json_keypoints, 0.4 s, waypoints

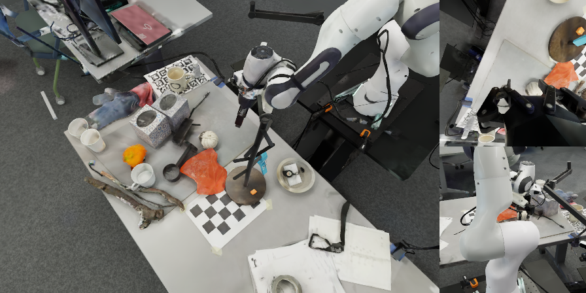R 521 -312 138, 16 -3 -99, 88 46 13, 75. Camera 1023 101 1128, -31 -34 -89, -73 68 0
{"arm": {"points": [501.3, -308.6, 256.0, 479.2, -334.1, 131.4, 562.9, -290.5, 144.0]}}

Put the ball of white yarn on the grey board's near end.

{"arm": {"points": [619.2, -367.7, 234.0, 589.7, -396.3, 109.2, 683.9, -347.1, 121.6]}}
